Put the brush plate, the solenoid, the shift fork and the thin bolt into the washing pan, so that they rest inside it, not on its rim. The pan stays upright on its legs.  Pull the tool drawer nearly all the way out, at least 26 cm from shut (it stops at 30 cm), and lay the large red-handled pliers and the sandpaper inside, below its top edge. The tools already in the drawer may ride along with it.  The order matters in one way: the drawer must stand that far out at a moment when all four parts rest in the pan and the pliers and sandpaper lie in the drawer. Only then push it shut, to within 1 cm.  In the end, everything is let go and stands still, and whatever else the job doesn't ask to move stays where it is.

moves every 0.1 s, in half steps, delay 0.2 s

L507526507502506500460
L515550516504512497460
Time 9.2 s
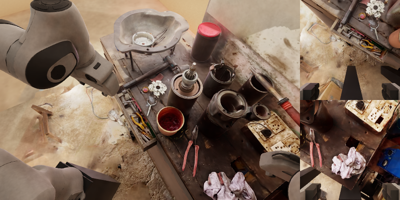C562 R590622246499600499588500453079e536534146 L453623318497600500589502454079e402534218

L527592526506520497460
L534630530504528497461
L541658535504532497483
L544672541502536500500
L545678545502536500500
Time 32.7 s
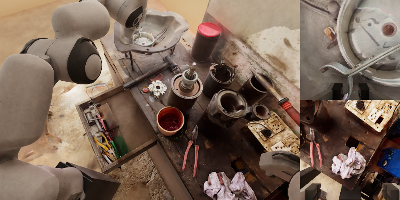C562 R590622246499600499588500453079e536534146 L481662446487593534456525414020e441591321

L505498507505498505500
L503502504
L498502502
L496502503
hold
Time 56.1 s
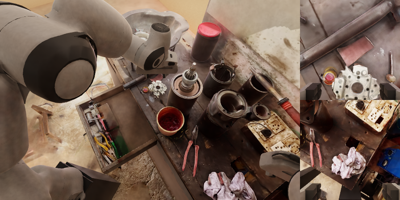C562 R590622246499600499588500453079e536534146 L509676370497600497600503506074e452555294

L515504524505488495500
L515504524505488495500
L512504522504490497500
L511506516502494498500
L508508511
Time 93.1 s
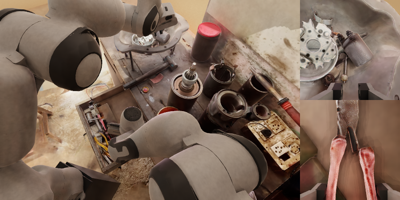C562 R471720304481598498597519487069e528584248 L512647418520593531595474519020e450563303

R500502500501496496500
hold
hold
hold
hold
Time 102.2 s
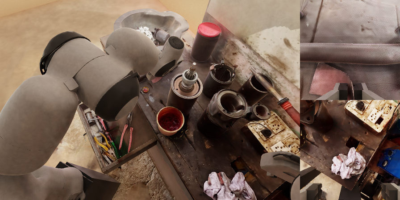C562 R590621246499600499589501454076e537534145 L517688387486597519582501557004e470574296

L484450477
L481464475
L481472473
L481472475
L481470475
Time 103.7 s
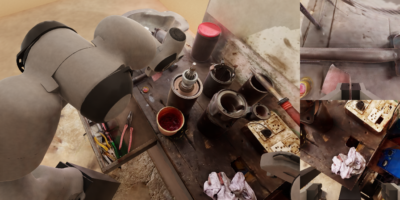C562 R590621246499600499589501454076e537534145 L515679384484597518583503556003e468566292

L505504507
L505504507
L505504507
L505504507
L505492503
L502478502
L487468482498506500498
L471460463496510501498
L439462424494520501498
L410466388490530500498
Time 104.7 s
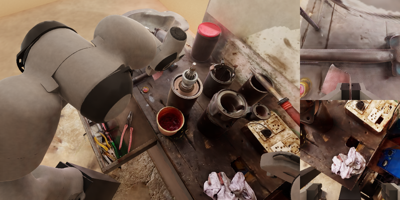C562 R590621246498600499589501454076e537534145 L516677384484597520583502555003e466563291

L384480356488538500498
L370490335486542499498
L363502328486546499498
L359510329486550499498
L354528348487556498498
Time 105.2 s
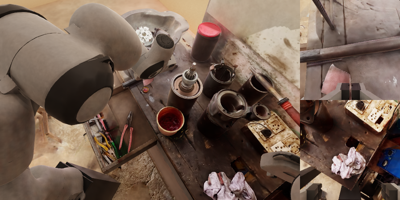C562 R590621246498600499589501454076e537534145 L500677367487597519593506536003e459553286

L350542369489560498498
L355562407495564497498
L363576438500566498498
L384580468502560500498
L404586489504554501498
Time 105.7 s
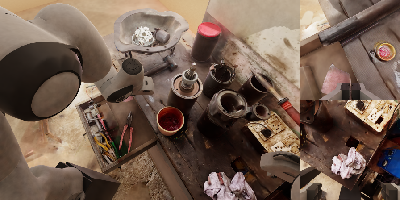C562 R590621246498600499589501454076e537534145 L475688348494598519600507497003e451547285

L431586502505544503498
L448582507503536504498
L463578511503528504498
L473574517503524504498
L479568520503518504498
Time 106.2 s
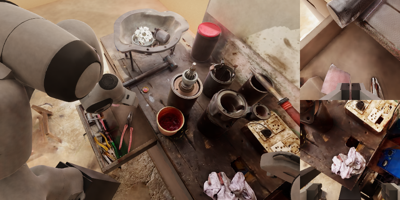C562 R590621246498600499589501454076e537534145 L461702346499598522595508470003e454557295

L485566519503512504498
L489554516502508502498
L492544514
L492526512
L492516510
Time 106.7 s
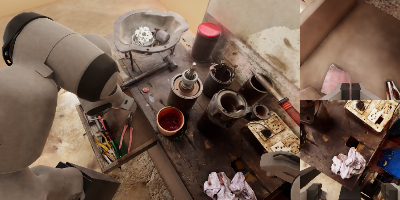C562 R590621246498600499589501454076e537534145 L460713348500597523593509463003e459567301

L491512508500500502524
L491510508500500502524
L491510506500500502519
L491508506
L491506506
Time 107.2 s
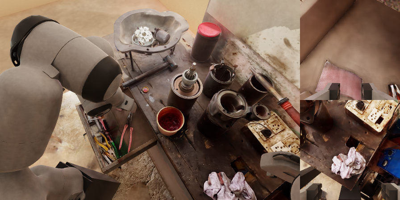C562 R590621246498600499589501454076e537534145 L460714349500597523592509463027e460569302

L493502505
L496498503
hold
L504498497
L504498497
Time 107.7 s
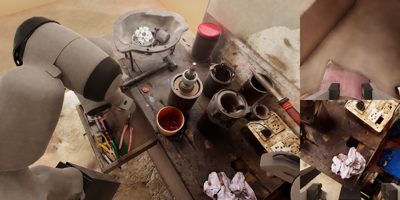C562 R590621246498600499589501454076e537534145 L458715350499597523592510463027e460570303

L505498495
L505498495
L503498495
L502498498
hold
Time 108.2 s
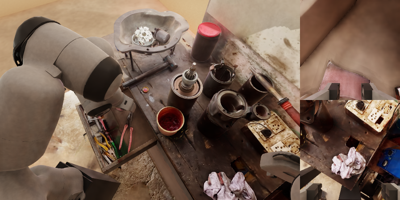C562 R590621246498600499589501454076e537534145 L459715350499597523592510463027e459570303

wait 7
L499468494
L498436490
L476410458488504502473
L452390425476508504473
L420400386458514506490
L398412364448518503500
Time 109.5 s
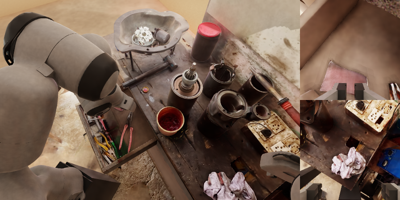C562 R590621246498600499589501454076e537534145 L457709346498598520592510461000e452563301

L380430353442520503500e255390463
L368444345440524503500e280416451
L367462339439526501500e321440445
L375474338439524501500e362456446
L394488355447520500500
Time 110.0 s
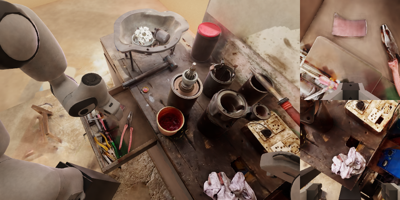C562 R590621246498600499589501454076e537534145 L440700323496599486587497450000e422547297

L417498381459516499500
L445508412471512499500
L464516435480510500500
L473524452488508500500
L474532460492506499500
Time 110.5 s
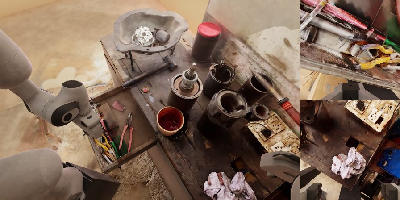C562 R590621246498600499589501454076e537534145 L425700300495592460581480444000e406544294

L477538465496506499500
L482542469498506498500
L489548476
L493550483
L497542492
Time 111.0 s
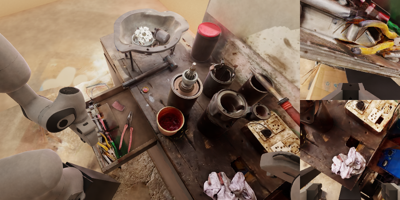C562 R590621246498600499589501454076e537534145 L421704293495591458578477442000e404547297

L496532501
L495524507
L494518509
L492514510
L492514510
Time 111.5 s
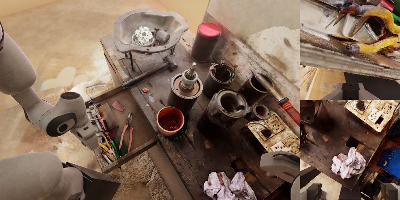C562 R590621246498600499589501454076e537534145 L422707291496590457577475441000e405551302

L495514507
L499512504
L500508502
hold
hold
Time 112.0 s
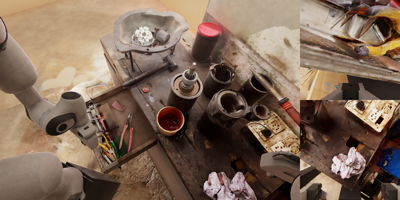C562 R590621246498600499589501454076e537534145 L421709292494590457578478442000e405553303

hold
L500496500
L500496500
L500496500
L500496498
L500496498
L498496498
L498496498
L512496508502500502500
L525496516503500506500
L546496528509506504500
L564498539516512501500
L582498550524518500500
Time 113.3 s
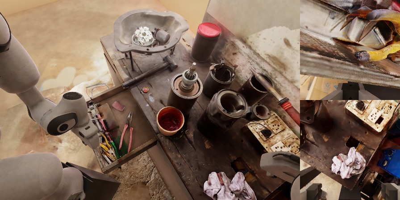C562 R590621246498600499589501454076e537534145 L422710293493591458579479442000e408554304

L601500561530520497500
L612500567533522494500
L617502570535522492500
L618504570534522488500
L618506568532522486500
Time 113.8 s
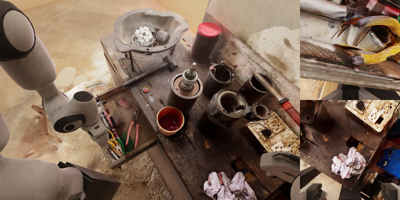C562 R590621246498600499589501454076e537534145 L434710301490596474571489431000e423554304

L616508568531522482500
L616512568529522480500
L616514568529522480500
L618514568529520479500
L620514568528516477500
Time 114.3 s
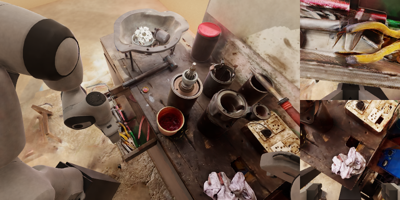C562 R590621246498600499589501454076e537534145 L450709311495600493561498421000e444556300

L622512569526512473500
L624512569525510471500
L624510569525510469500
L618510566523510469500
L613510563521510472500
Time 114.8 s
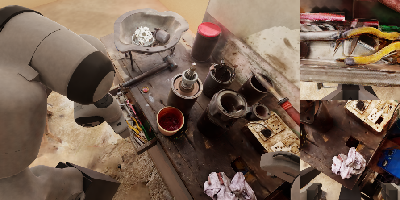C562 R590621246498600499589501454076e537534145 L465709320509599508555501417000e459562296

L606508558517510472500e517538517
L601508555514508475500e502534524
L593508550512506477500
L588508547511504480500
L572506538507504484500
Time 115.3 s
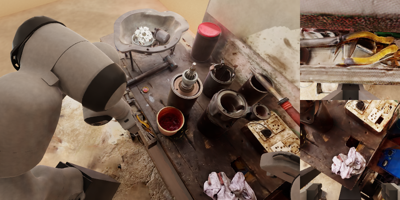C562 R590621246498600499589501454076e537534145 L478709328522596515553501415000e463567297

L565506535506504487500e484516525
L563506531506504491500e480512524
L556506528504504491500
L554506527505502495500
L550504528
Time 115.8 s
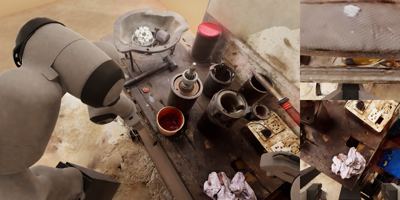C562 R590621246498600499589501454076e537534145 L484710331527595516552500415000e462568299

L550504529
L548504528
L543504525
L538504521e490504512
L531504517e488504512
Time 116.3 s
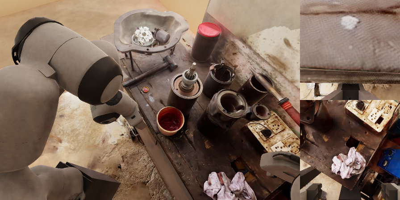C562 R590621246498600499589501454076e537534145 L487710333528595517552500415000e461568301

L523504512
L518502511
L516502509
L516502509
L516502509
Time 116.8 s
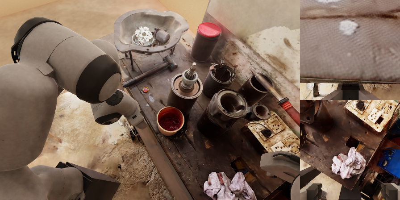C562 R590621246498600499589501454076e537534145 L488710333528594517552500415000e460568301

L516502509
L516502509
L516502509
L516502509
L516502509
L516502509
L516502509
L516502509
L516502509
L516502509
L491496496500502502500
L468490481499502506500
L443480468498500513540
L423470457497500517540
L422462461497500517540
L429458466499500516540
L453464478501500514532
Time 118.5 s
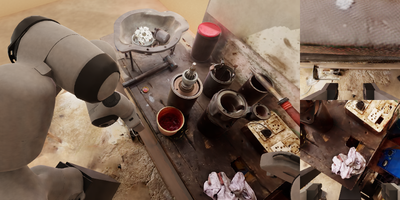C562 R590621246498600499589501454076e537534145 L480710328524596514552500414046e459566300

L471472487502500510517
L485480495501502508500e483470485
L489486498501502508500e486478490
L492490499501502508500
L493490497501502506500
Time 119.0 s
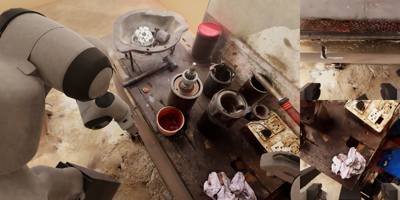C562 R590621246498600499589501454076e537534145 L475707325521597514552501415076e456562298

L495490497
L495490497
L496494501
L496496503
L498500502
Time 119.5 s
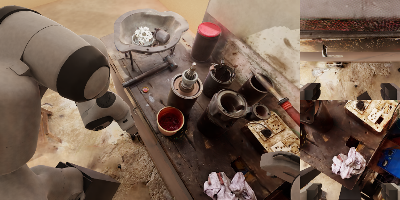C562 R590621246498600499589501454076e537534145 L475705325518597514551503414076e456560297

L498504502
L500504502
L500504502
L502504500
L502504500
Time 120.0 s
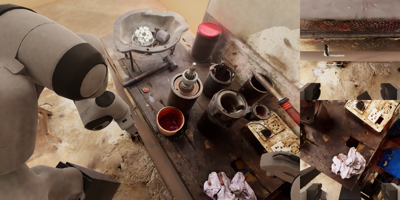C562 R590621246498600499589501454076e537534145 L474705325518597514551503414076e455559297

L502504502
L500504502
L500504502
L500504502
L500504502
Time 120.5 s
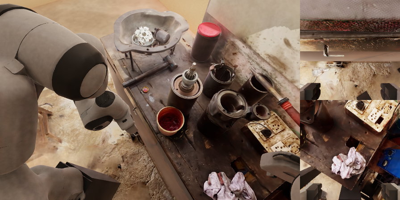C562 R590621246498600499589501454076e537534145 L474705325518597514551503414076e455559297

L500504502
L500504502
L500504502
L500504502
L500504502
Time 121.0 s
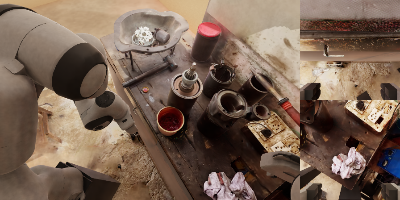C562 R590621246498600499589501454076e537534145 L474705325518597514551503414076e455559297

L500504502
L500504502
L500504502
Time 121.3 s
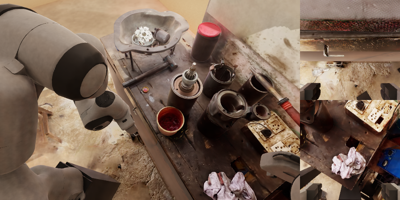C562 R590621246498600499589501454076e537534145 L474705325518597514551503414076e455559297

done
